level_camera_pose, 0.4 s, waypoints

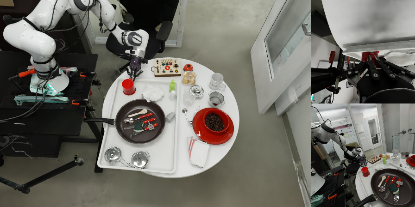R -169 1233 939, -26 59 -76, 95 1 -32, 13. Camera 1284, 0 85 52, 100 0 0
R458808485474559424595501468013

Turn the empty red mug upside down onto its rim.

R458809484473558424594500467000
